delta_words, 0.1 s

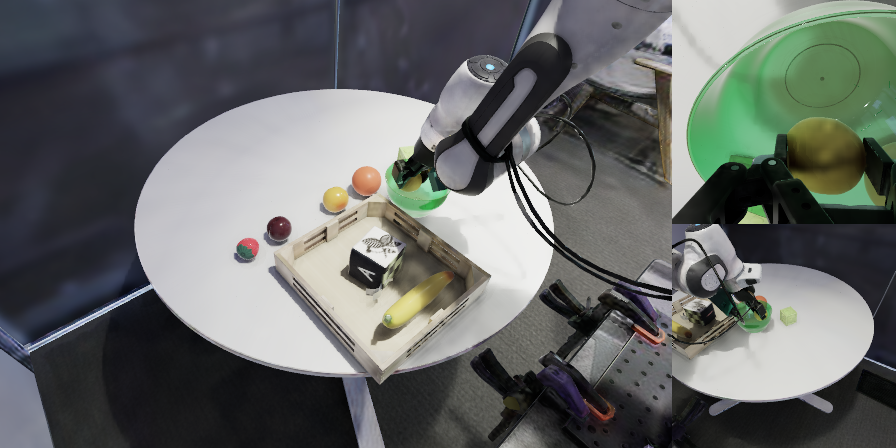R 183 557 689, -15 93 35, -92 -1 -39, 57. Camera 612, 1 71 70, 100 -1 0

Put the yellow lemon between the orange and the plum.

R left 33 up 82 near 21 tipnear 2 ccw 10 tipright 3 close 40
